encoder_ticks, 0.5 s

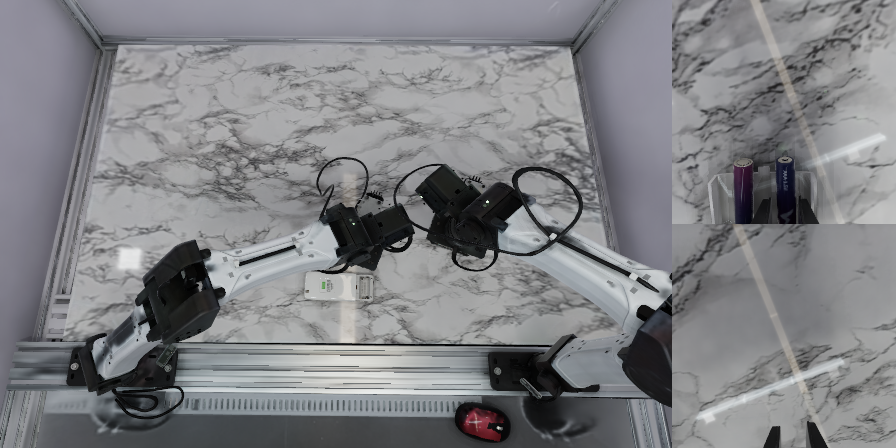R joints 41 94 64 -56 10 61, 246 -226 74, 18 -8 -98, -35 -94 1, 15. L joints -64 137 114 -57 -10 -43, 240 -47 17, 23 -8 -97, -36 -93 -1, 14. Camera 20 -7 863, 30 0 -95, 1 -100 0
2518,3114,2782,1406,2162,2742,15,1315,3610,3348,1400,1938,1558,14

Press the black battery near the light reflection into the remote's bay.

2518,3114,2782,1406,2162,2742,15,1315,3596,3392,1352,1933,1555,13
